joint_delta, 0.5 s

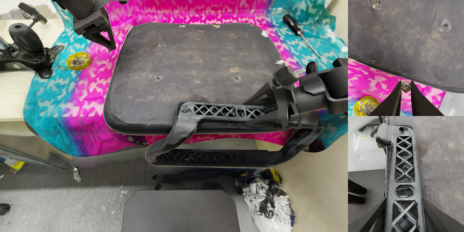R joints -19 50 23 -111 -71 51 61, 417 -157 73, 7 77 -63, 100 -8 1, 50. L joints 99 -45 -108 85 89 -34 -60, 600 198 139, 10 -27 -96, -96 -29 -2, 13. Torso joints 100. Base. Camera 218 27 400, 51 0 -86, 0 -100 -1

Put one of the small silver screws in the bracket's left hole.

R500500500500500500500458 L463481539564479461612495 B500500500
